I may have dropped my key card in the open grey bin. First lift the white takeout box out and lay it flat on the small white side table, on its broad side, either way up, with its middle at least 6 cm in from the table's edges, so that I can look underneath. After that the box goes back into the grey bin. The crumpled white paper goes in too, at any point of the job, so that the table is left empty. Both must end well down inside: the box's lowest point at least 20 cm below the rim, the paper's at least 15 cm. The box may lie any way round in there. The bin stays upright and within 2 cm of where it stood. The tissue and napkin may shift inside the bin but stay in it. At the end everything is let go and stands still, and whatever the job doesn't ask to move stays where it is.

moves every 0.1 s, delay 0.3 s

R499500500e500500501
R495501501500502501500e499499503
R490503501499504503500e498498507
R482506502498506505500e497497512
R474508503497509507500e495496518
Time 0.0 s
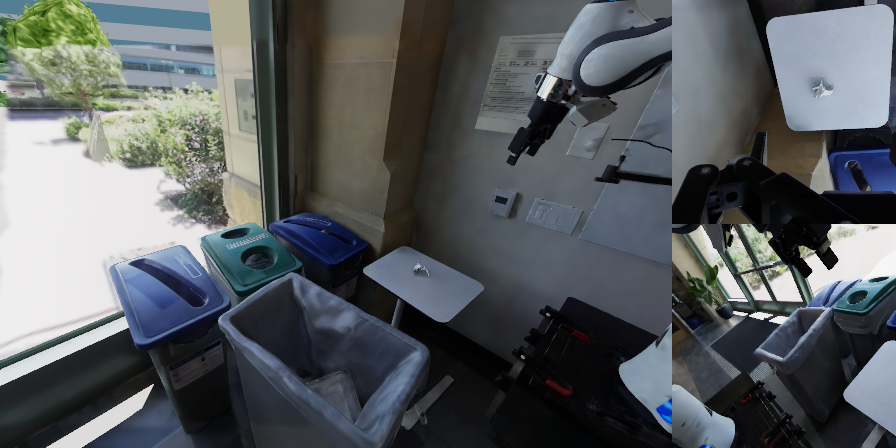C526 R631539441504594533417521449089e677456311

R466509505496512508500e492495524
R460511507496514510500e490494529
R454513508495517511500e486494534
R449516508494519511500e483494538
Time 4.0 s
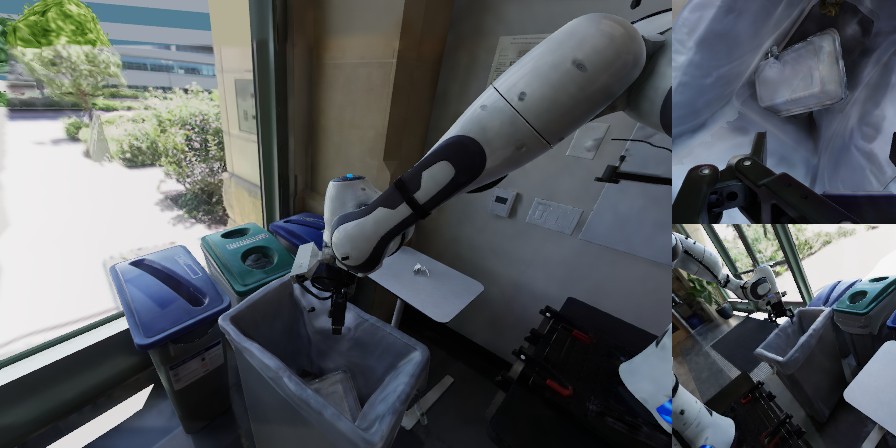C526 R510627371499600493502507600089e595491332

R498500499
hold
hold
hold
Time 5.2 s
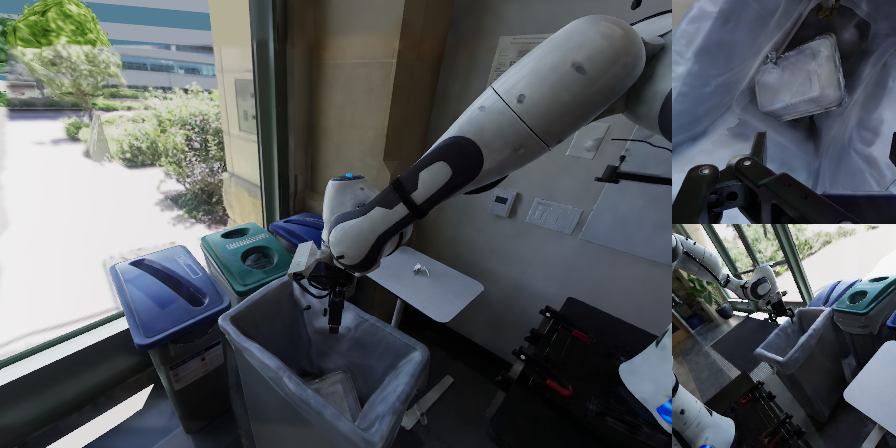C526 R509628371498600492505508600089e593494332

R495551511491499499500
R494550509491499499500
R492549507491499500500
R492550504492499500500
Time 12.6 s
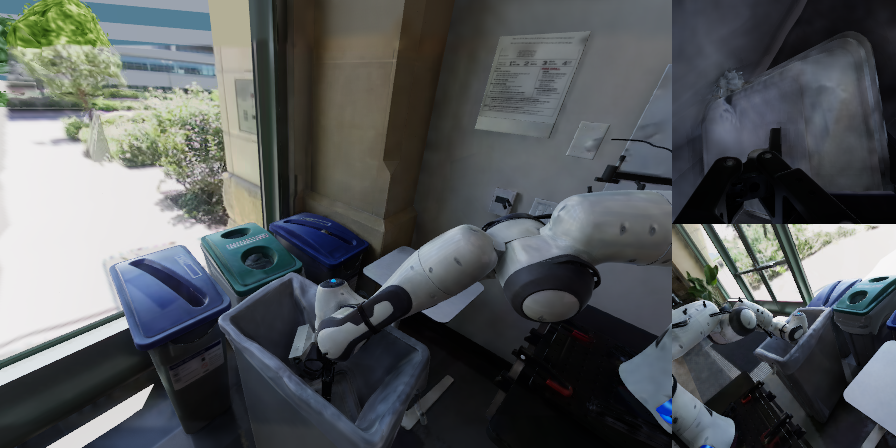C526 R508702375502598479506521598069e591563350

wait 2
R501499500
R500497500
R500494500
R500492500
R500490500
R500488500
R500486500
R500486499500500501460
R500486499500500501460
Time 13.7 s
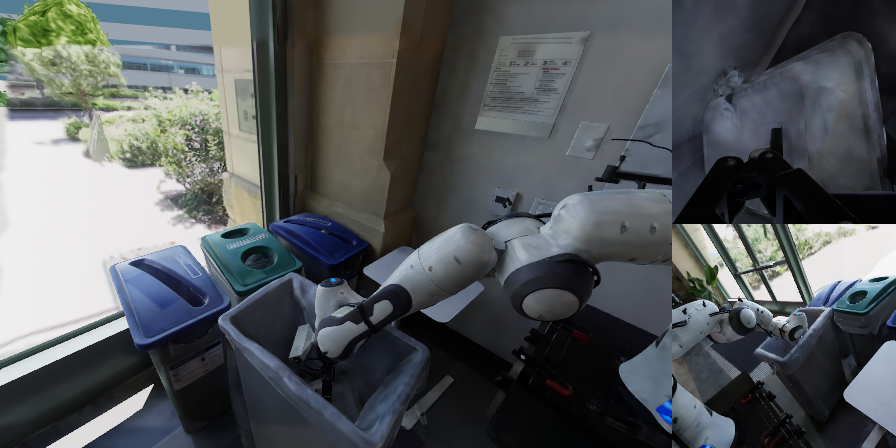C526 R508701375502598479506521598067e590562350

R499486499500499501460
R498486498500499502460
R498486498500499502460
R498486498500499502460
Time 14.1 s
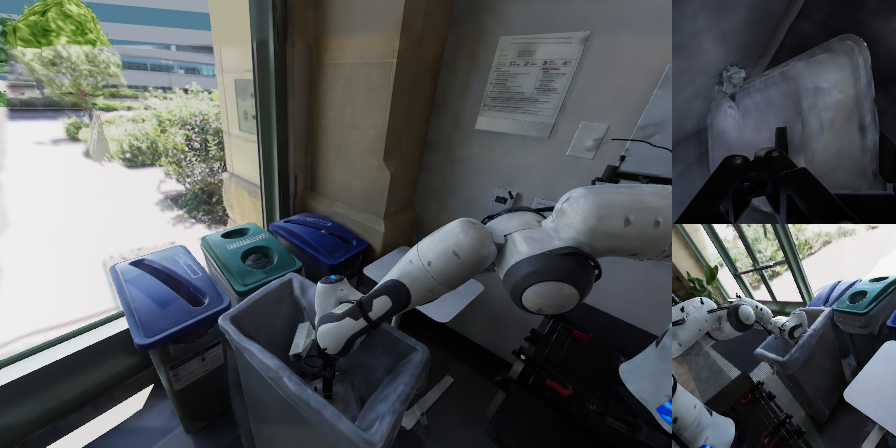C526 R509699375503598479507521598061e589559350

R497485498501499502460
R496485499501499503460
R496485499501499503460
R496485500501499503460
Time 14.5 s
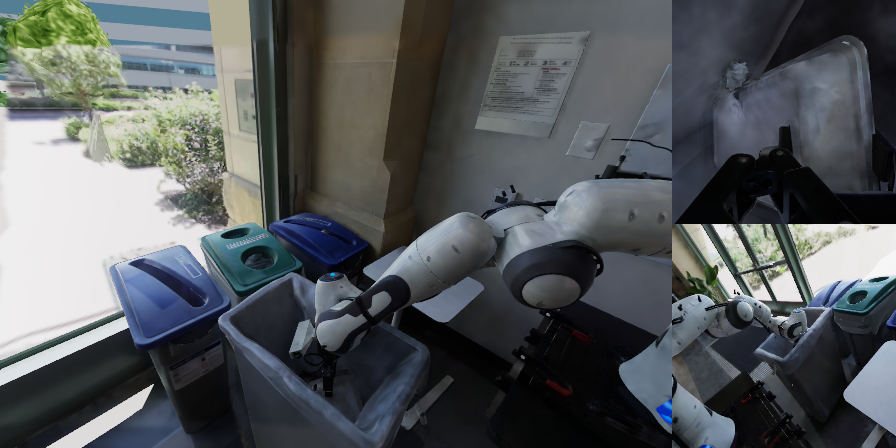C526 R509697375504598479507521597056e588556350

R496485500501499503460
R495485500501499504460e496478503
R495485501501499504460e496478503
R495484500501499504490
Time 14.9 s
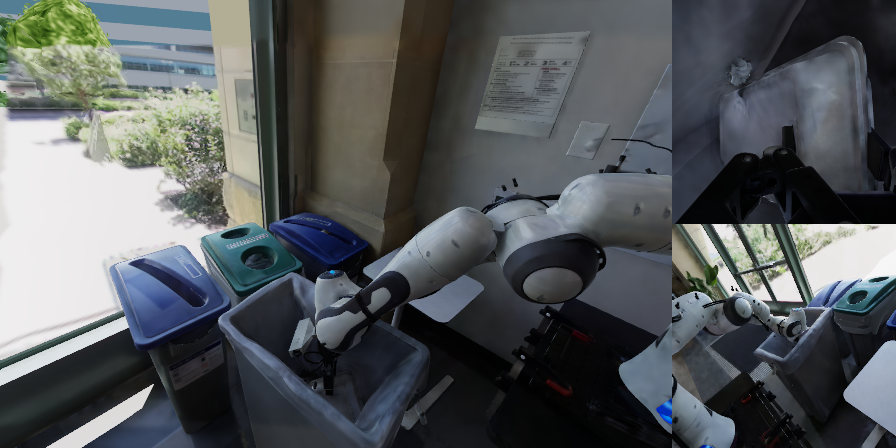C526 R510694375505598478507521597051e587553350

R495484500500500503490
R495486501500500503490
R495488501500500503490
R495490500500500503490
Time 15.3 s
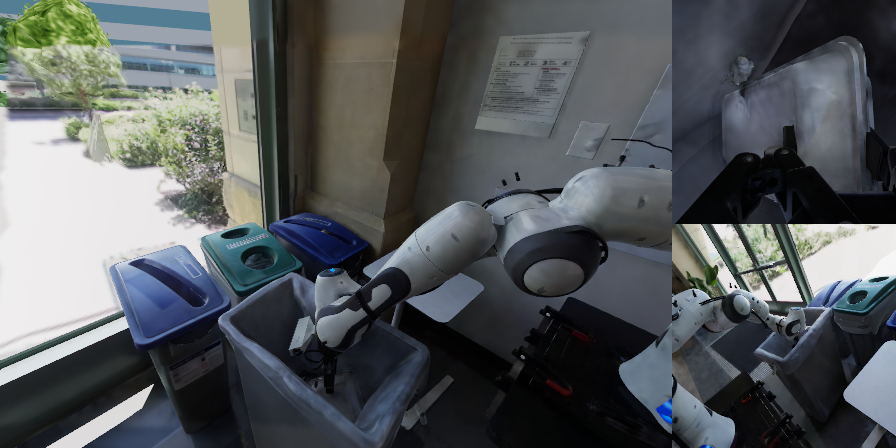C526 R510692375505598479507521598051e587551350

R495492500500500503490
R495492500500500503490
R495492500500500504490
R495493501500500503490
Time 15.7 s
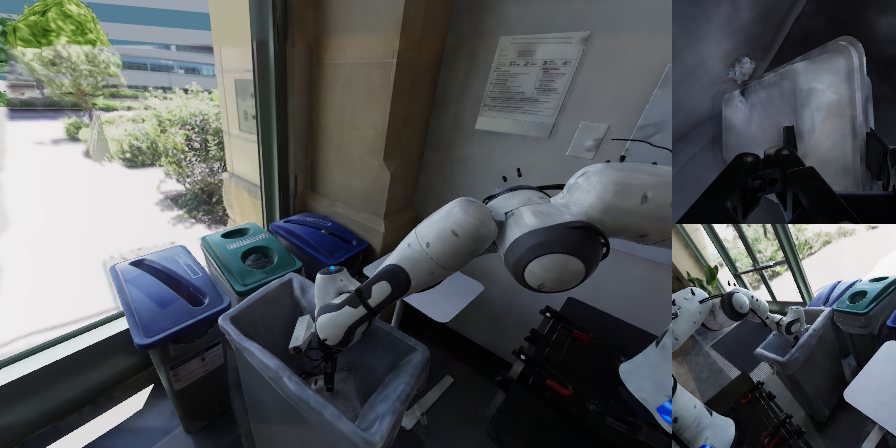C526 R510691375505598479507520598051e587549350

R497495501
R499497501
hold
hold
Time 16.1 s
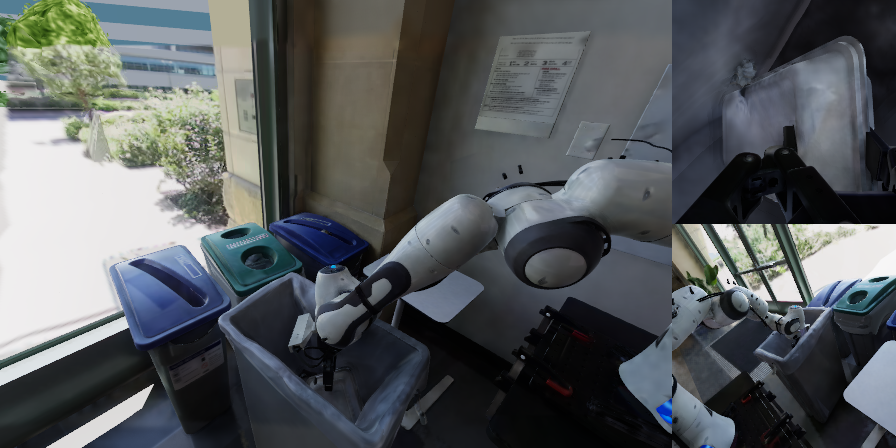C526 R508690375503598479507521598050e586547350

hold
hold
hold
hold
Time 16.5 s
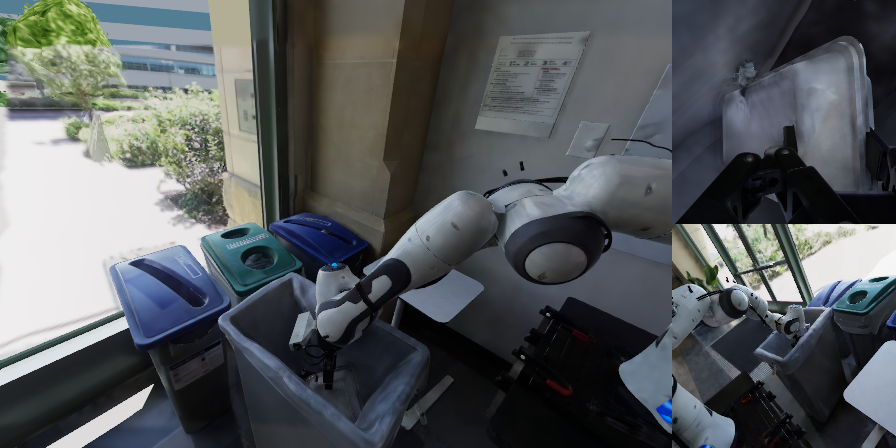C526 R509689375502598479506521598050e586546351

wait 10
R497486501502500501490
R497472502503500501490
R496449502506500501490
R499429501507500499490
R503414499509500498490
R509431497506501497490
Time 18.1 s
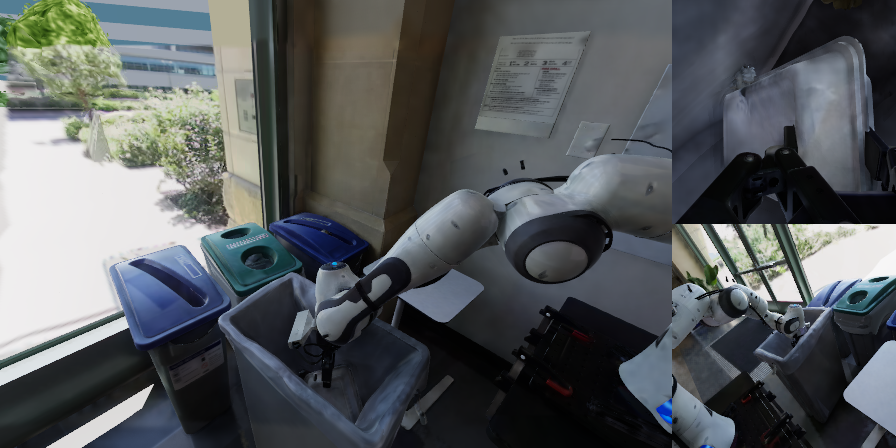C526 R506686376500598481506519598050e586542350

R514429497507502497490
R518428498506502497490
R518422500507502497490
R518413499505502497490
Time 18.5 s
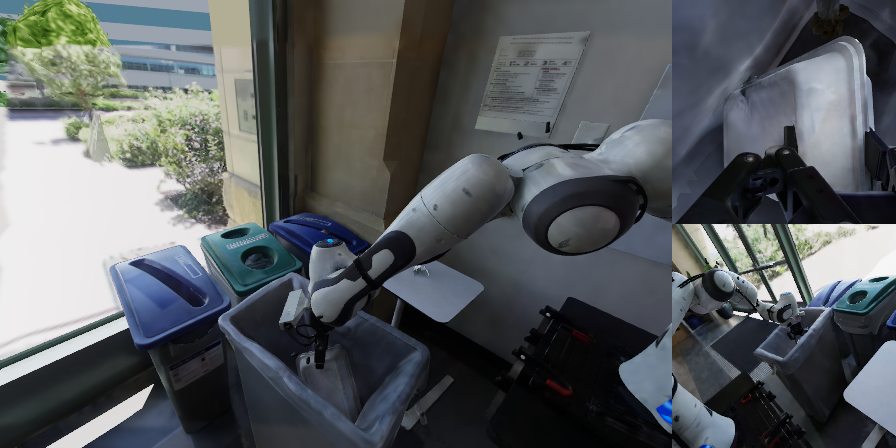C526 R501666377498599488504512599050e585526345

R519409497504502497490
R521432496502502496490e518443479
R523432495500502495490e520446480
R522432495500502495490
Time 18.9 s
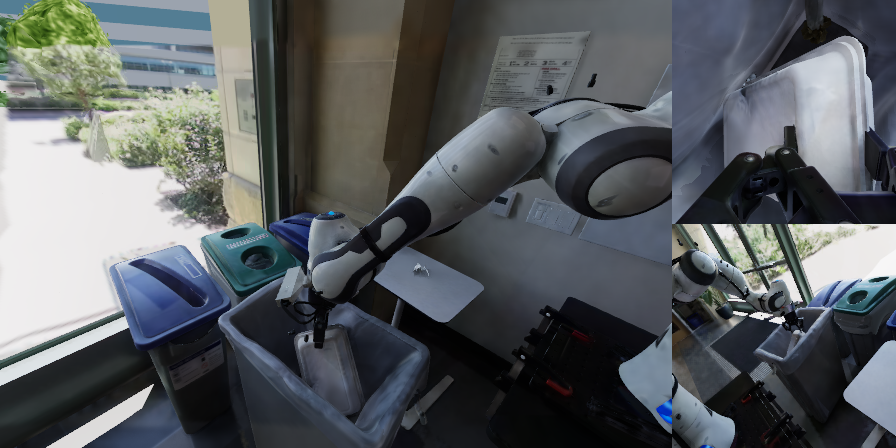C526 R499644378496600493504507600050e587511340

R519424494499502496490
R517416493499502497490
R519411495499503497490
R522410496499503497490
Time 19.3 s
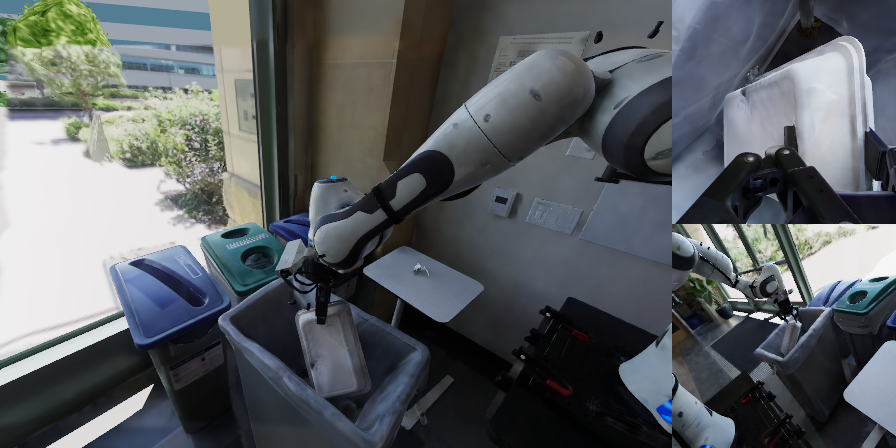C526 R501625379498600494504506600050e592497336

R532415503498507500490
R541421509496511502490e549445493
R551442515494514504490e550448496
R557460515492516506490
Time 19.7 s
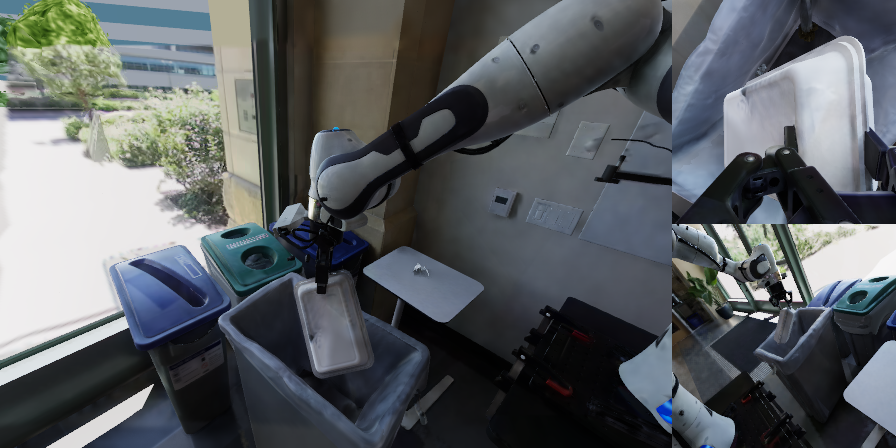C526 R500603379497600493504507600049e599486335

R555476511491516507490
R553489511492516509490
R551496512492516511490
R547499511493514511490
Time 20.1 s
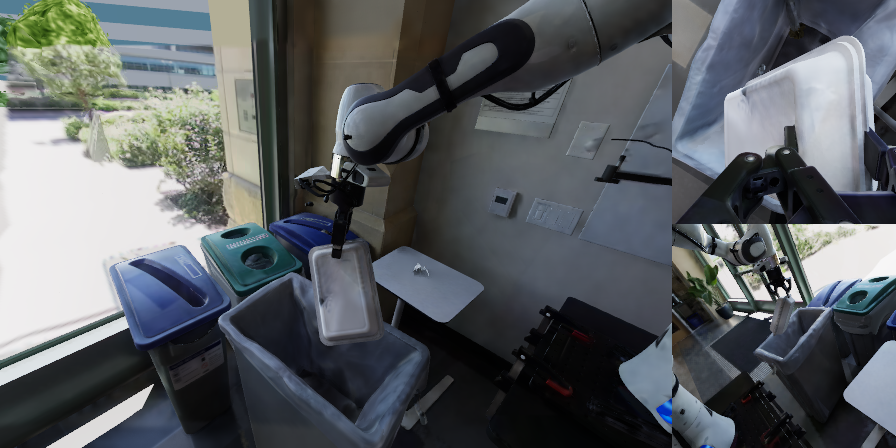C526 R510586386490599491516511598049e609474335

R548499514492515512490
R548498515492515512490
R545497514493514512490
R546496515493515512490
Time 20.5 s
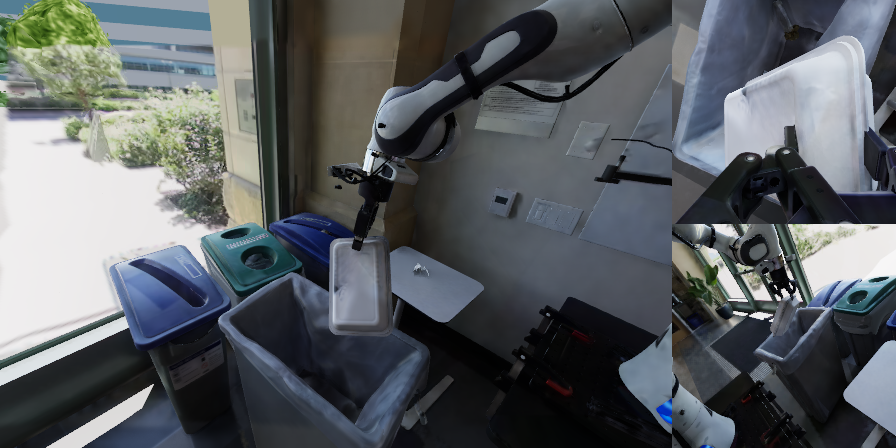C526 R522586393480597487530519594049e618467337

R546496515493515512490
R543496514493514512490
R544496515493514512490
R544496516493515512490
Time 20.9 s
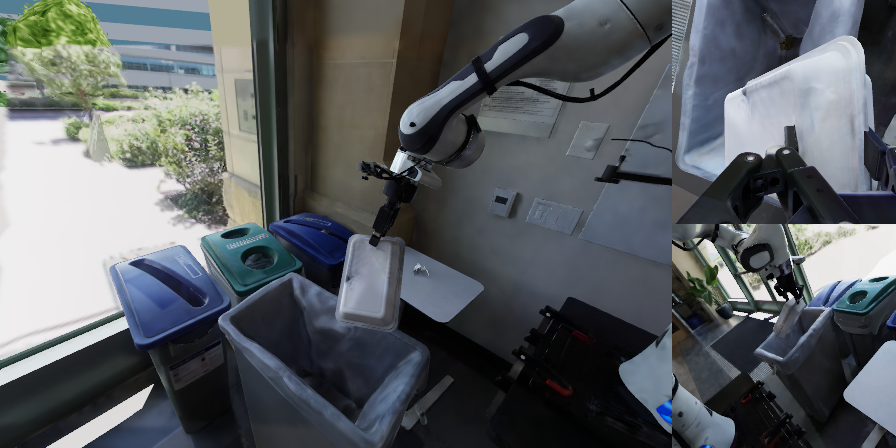C526 R535587401466593484542530585049e626463341

R541496515493515512490
R542496516493515512490
R542496517493515512490
R539496516494514512490
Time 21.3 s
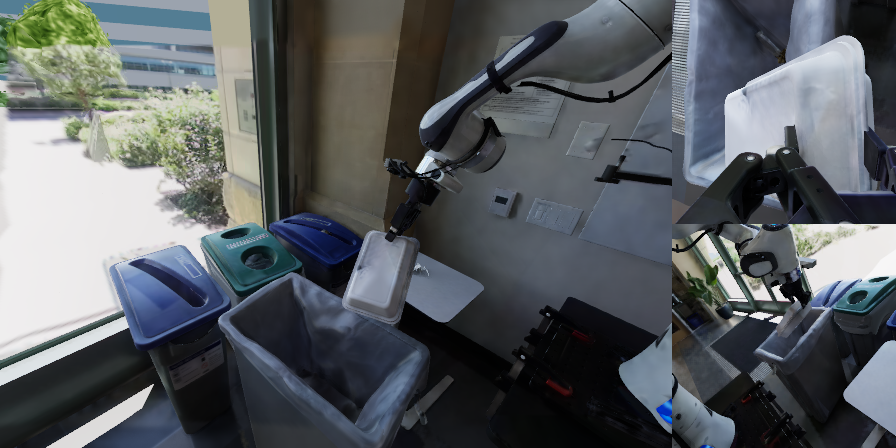C526 R546588408454587485551540576049e632461344

R540497515493514512490
R539498515492514513490
R538498514492513513490
R538501515492513513490
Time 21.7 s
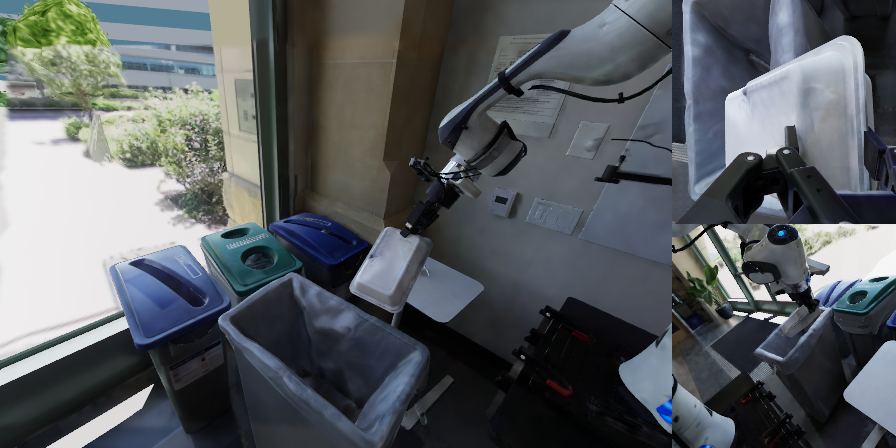C526 R558590417443582489558549566049e636460347

R538503516492513513490
R538507517493513513490
R528507513494509510490
R527512514495508509490
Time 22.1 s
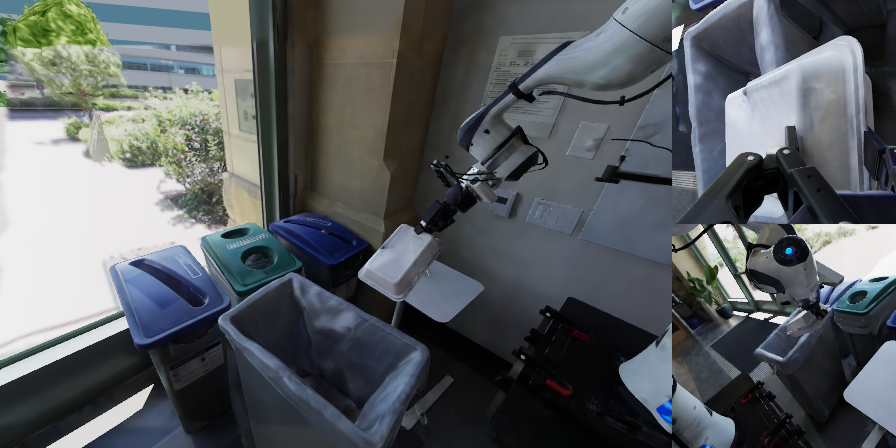C526 R569591423434575493561559554048e639460350

R527516515495508508490
R530521518494510509490
R526519515495508507490
R527522517496507507490
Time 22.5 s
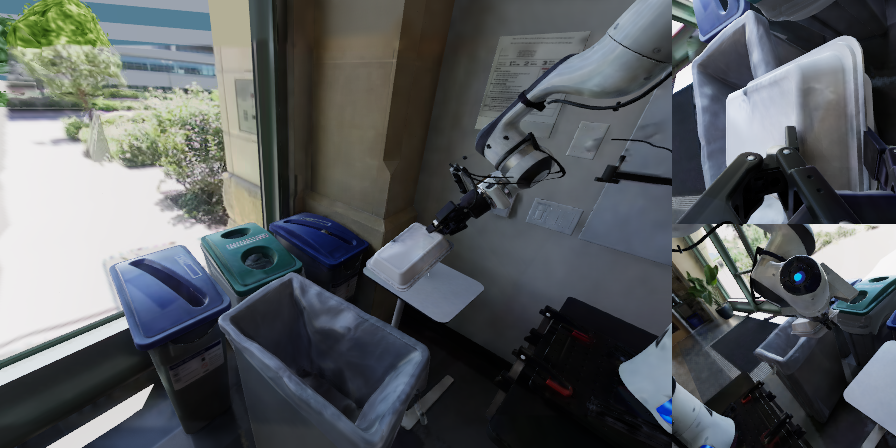C526 R579594429427568497560566545048e639461354

R526524518496507507490
R527526521496508508490
R523523519497506506490
R523526520497506506490
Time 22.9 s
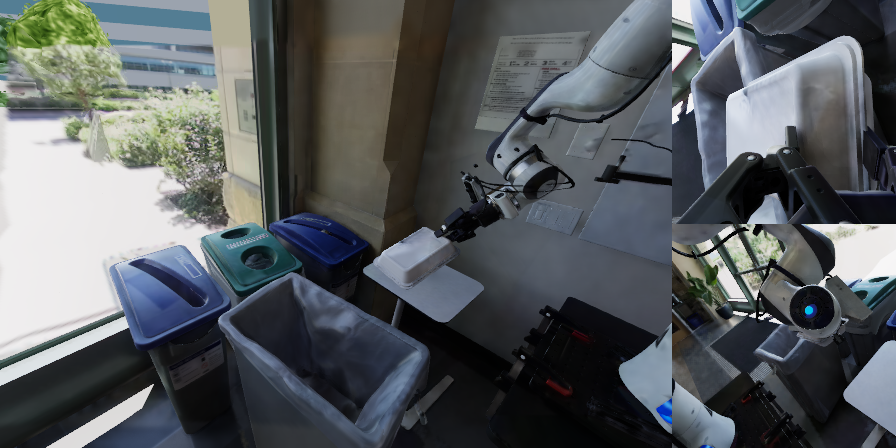C526 R587601433423564501560572536048e635465360

R522528520497505506490
R523532521497506506490
R519528518497504505490
R519530518497504505490
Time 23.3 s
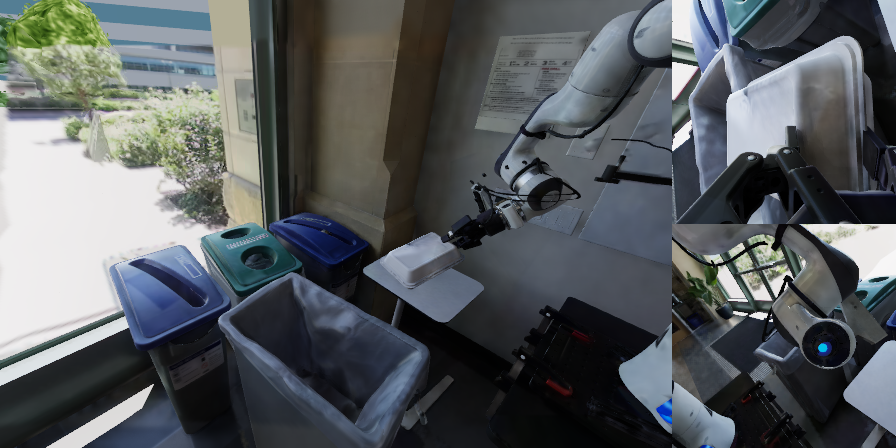C526 R594607438420560504559575531048e632471367

R520531519497504506490
R522533521497505506490
R519528517497504506490
R520529518497505506490
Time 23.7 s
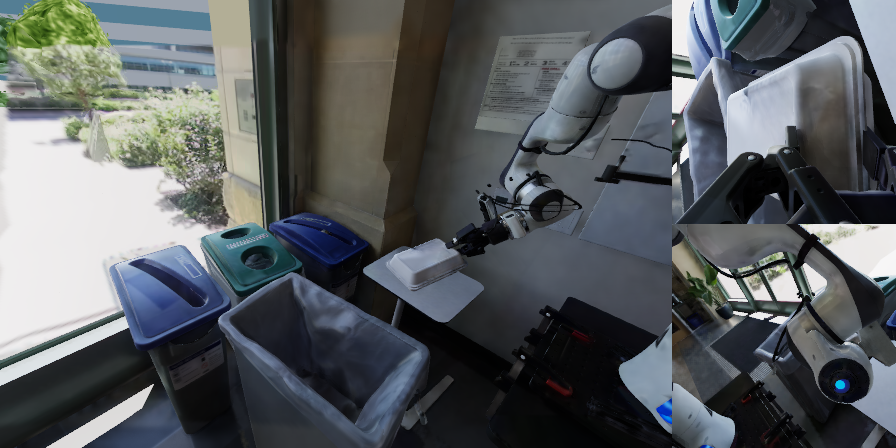C526 R602616442419558507557578526048e629479376

R520530519497505506490
R522533520497505506490
R519527517498504506490
R520529517498504506490
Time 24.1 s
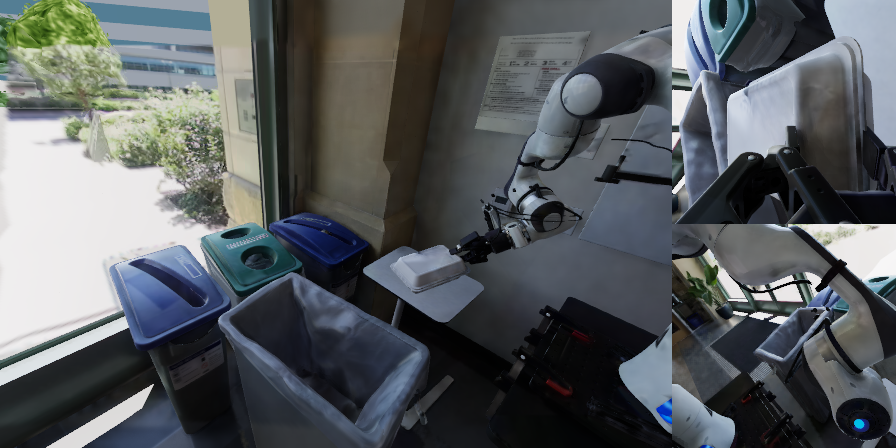C526 R609626448417555511556581520048e629489386

R521530519497505507490
R523532521497505507490
R519527518497504506490
R519530517497504506490
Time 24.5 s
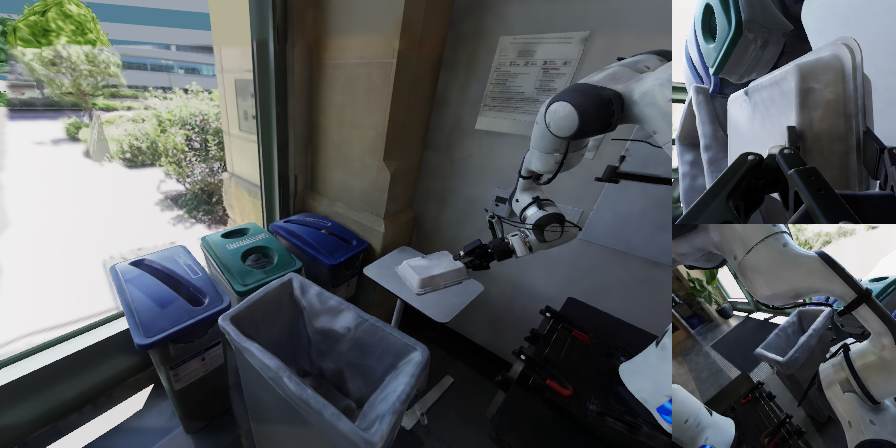C526 R615634452416552513554582517048e631497393

R519532517497505506490
R517532517497505506490
R512533513497504506490
R507531510497502505490
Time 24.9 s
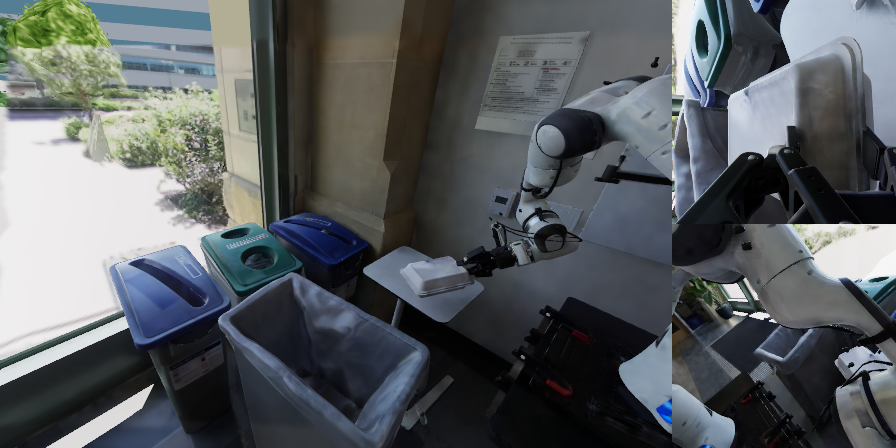C526 R623644457415550517552585513047e636509400

R502528507498501504490
R499522506498501504490
R498517504498500504490
R498512504498500503490
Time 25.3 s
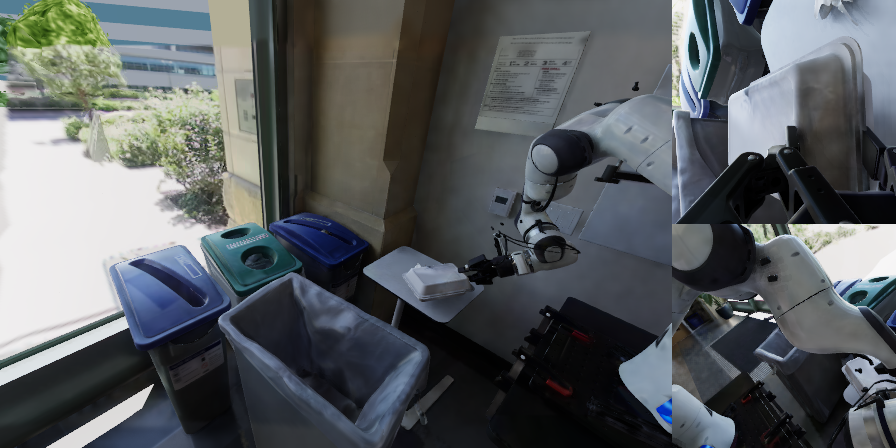C526 R627654460414548519550586510047e639518404

R499509503499501503490
R499508503499501503490
R499507503499501503490
R500508502499501503490
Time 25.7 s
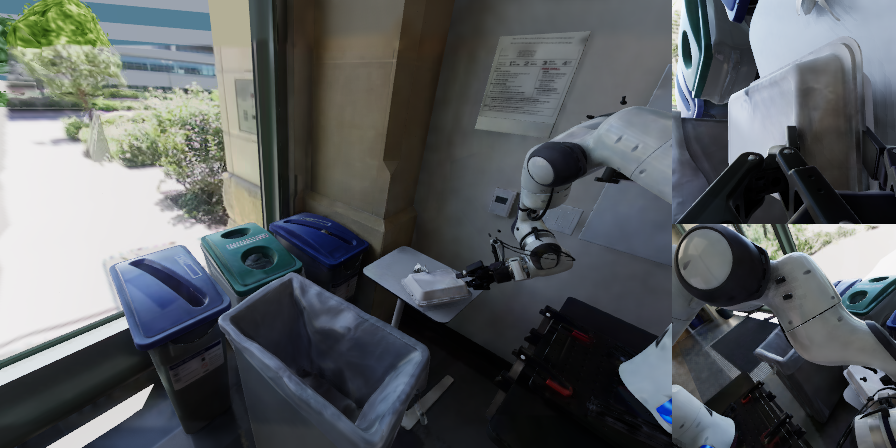C526 R627659460414548518550586510047e640524405

R500507502499501503490
R500505502499501503490
R500504502
R500503502
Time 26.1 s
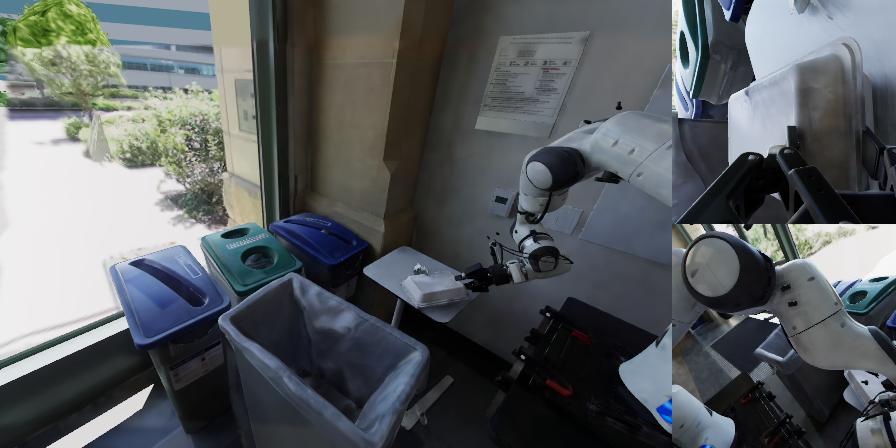C526 R626661460414547519550586510047e640526406

R500503501
R500503501
R501502501
R501502501
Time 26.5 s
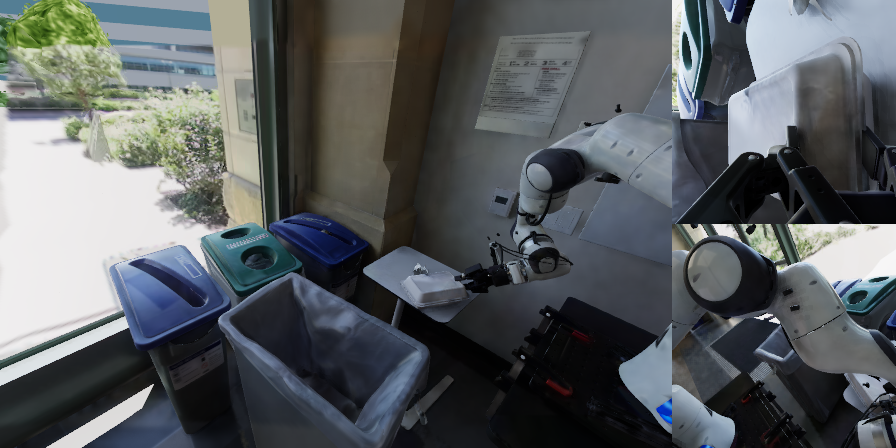C526 R626662461413546519548587510047e641527406

hold
R500501500499501500530
R500500500499500500530
R500500500499500500530
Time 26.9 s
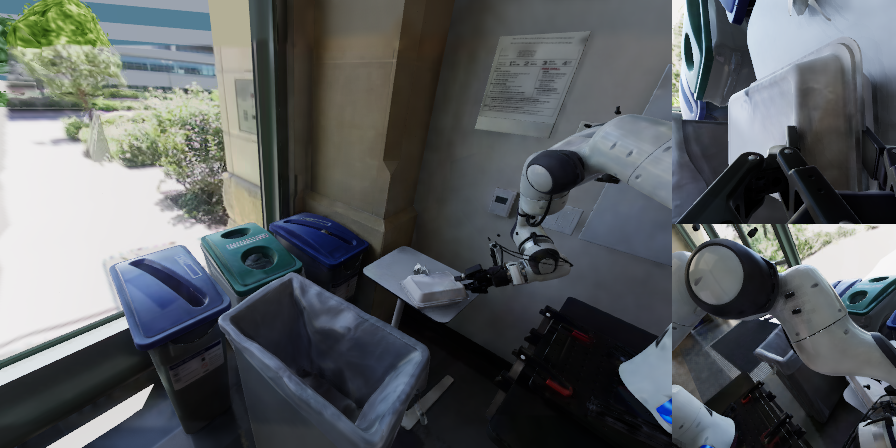C526 R626662461413545519547588510047e642528406

R500499500499500499520
R500498500500500499511
R500498500
R500498500
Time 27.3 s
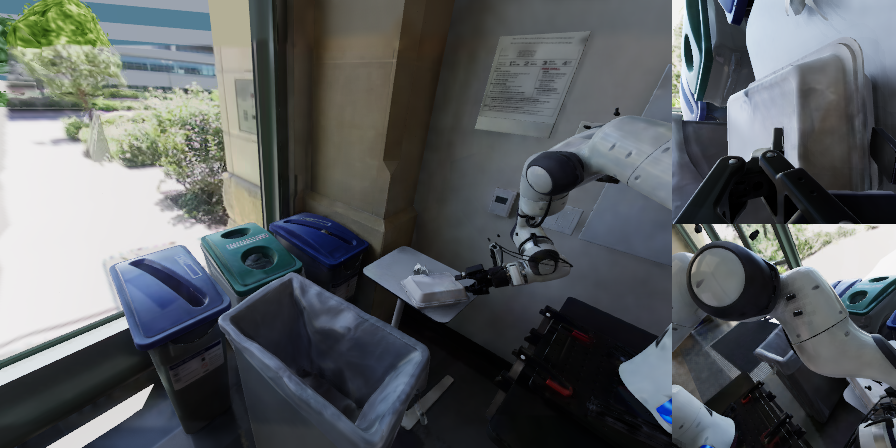C526 R626663461413545519547588509070e642528406

R500498500
R500498500
R500498500
R500497500
R500497500
R500498499
R507495496
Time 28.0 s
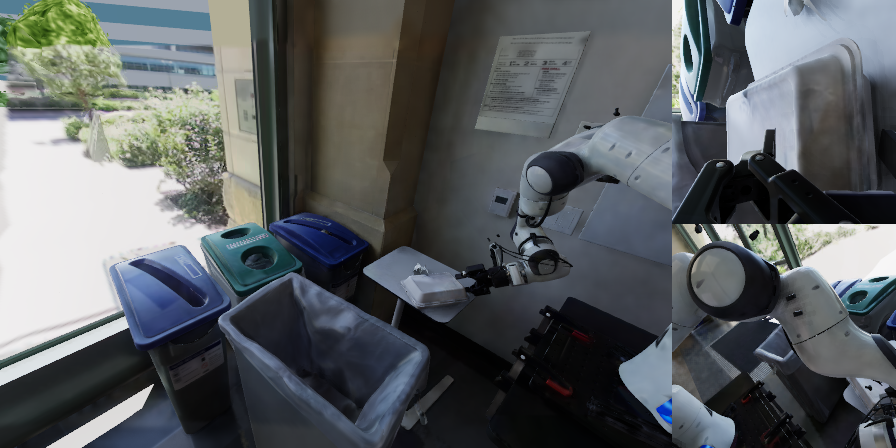C526 R627663461413545519548588509076e642528406

R514492494
R516491493
R517487490499502498500
R516483486498504496500
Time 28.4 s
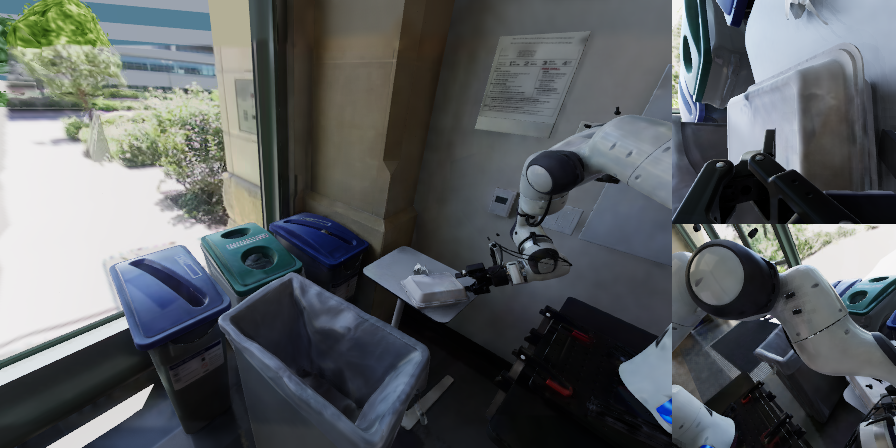C526 R628662462413546519549587509076e642527406

R512482485498506494500
R507483485498508492500
R501485488498508492500
R499488490499507494500
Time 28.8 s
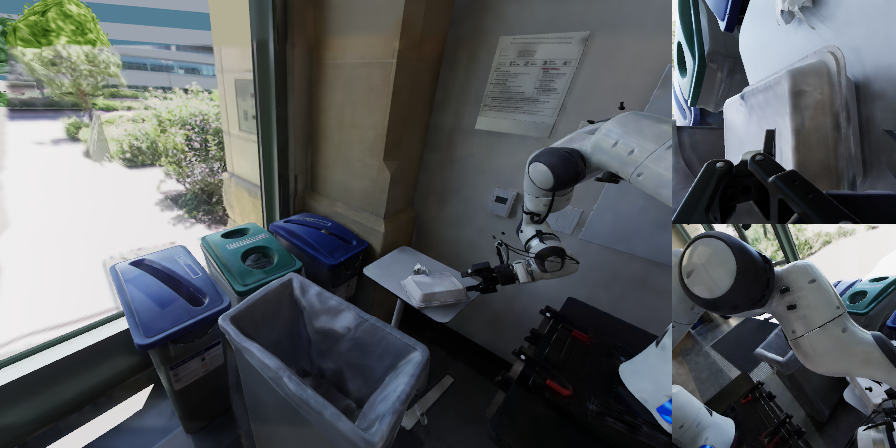C526 R633660460416550522552585506076e641524406

R498491492499505496500
R500494495499503498500
R502496498
R503497500
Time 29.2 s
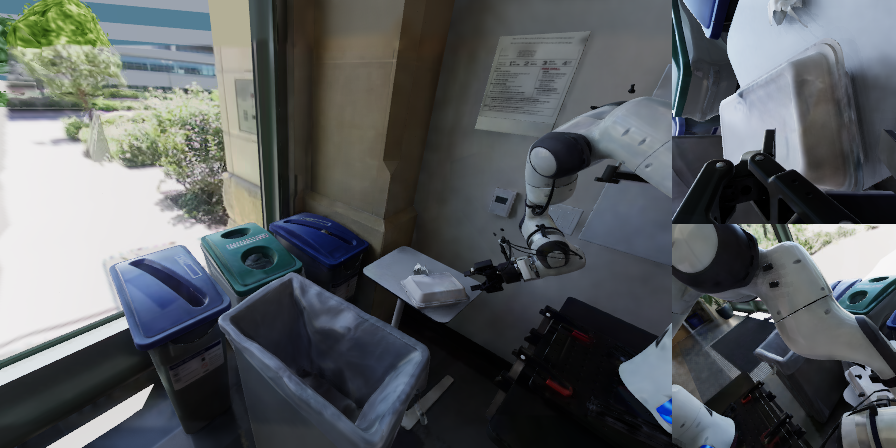C526 R633657458421556526559581502076e638517404

R503497500
R502498500
R500498500
R499498501
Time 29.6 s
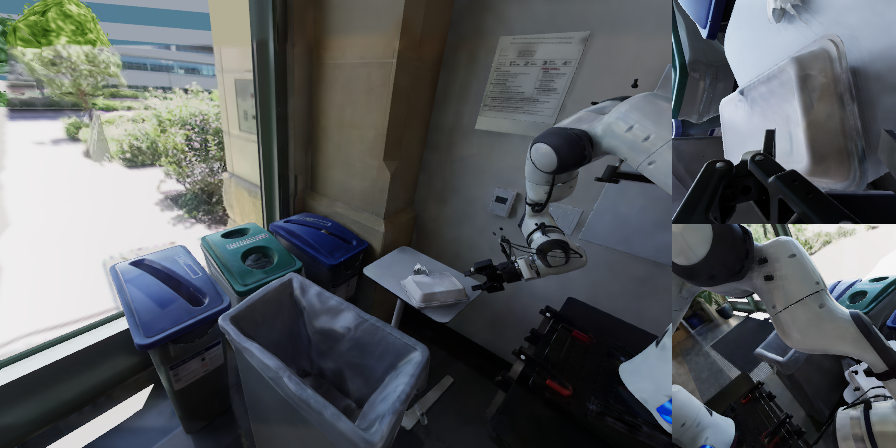C526 R634657457422557527559580501076e637515403

hold
hold
hold
hold
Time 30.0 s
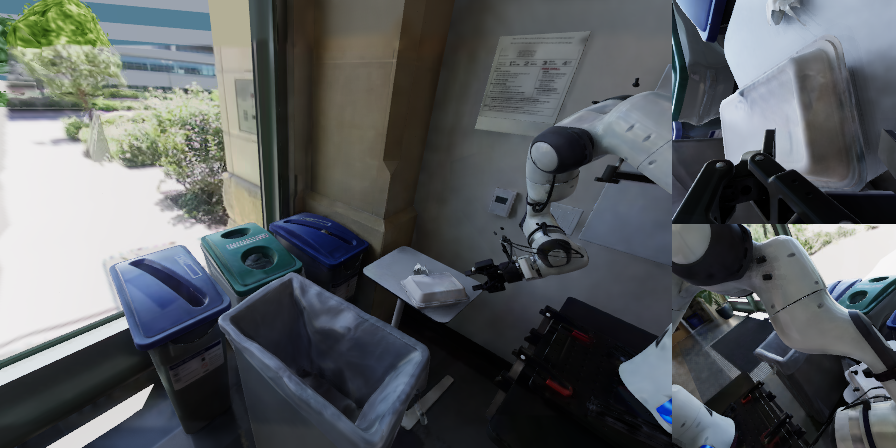C526 R634656457423557527559580500076e637515403

hold
R491507502501500501500
R484513504
R483514504502500501500
R482518505
R485520507
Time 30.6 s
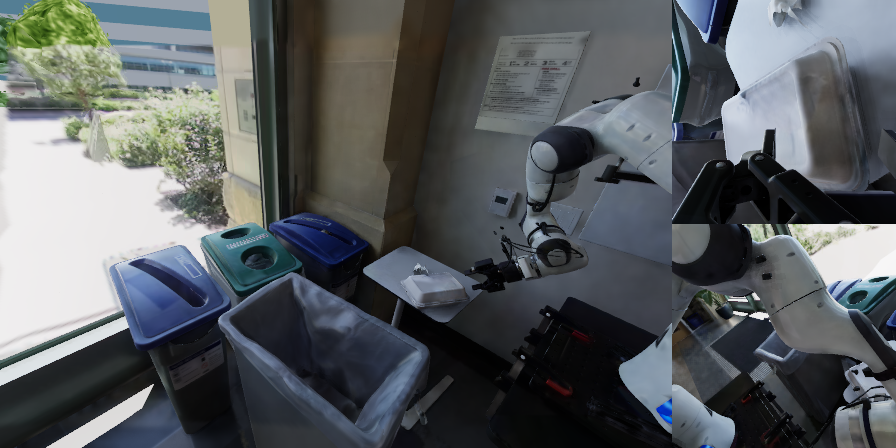C526 R633656458422556528558581500076e637515403

R487521508502498498500
R489521507502497498500
R491520507502497498500
R492519506501498498500
